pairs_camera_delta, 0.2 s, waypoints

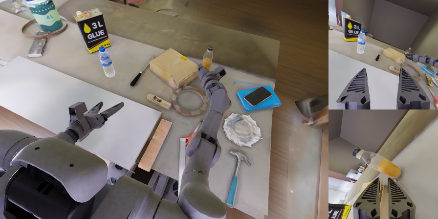R 229 -263 1097, -5 -54 84, 53 70 49, 30. L -256 -26 848, 38 -50 78, 91 3 -42, 119. Camera 836, 1 -56 -83

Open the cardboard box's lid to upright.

R: position x=-14 y=-3 z=-5 rotation rx=+0.6 ry=-2.4 rz=-3.4 grip=-1
